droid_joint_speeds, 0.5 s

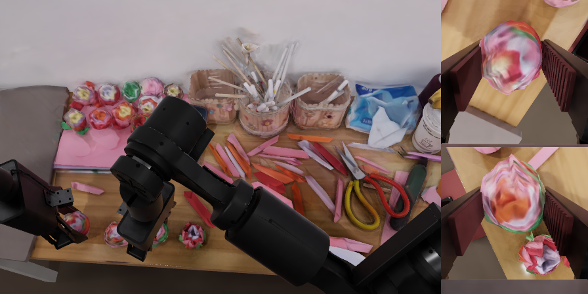R joints -43 78 64 -93 46 103 -4, 417 -45 51, 8 20 -98, 93 -38 0, 49. L joints 28 87 -49 -82 -50 106 -15, 424 116 47, 3 -5 -100, -89 -46 0, 47. Camera 242 -244 761, 46 11 -88, 7 -99 -8

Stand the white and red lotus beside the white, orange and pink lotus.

[-0.04, 0.00, -0.02, 0.00, -0.02, -0.05, -0.01, 0.44, 0.04, 0.01, 0.02, 0.02, 0.03, -0.05, 0.02, 0.45]
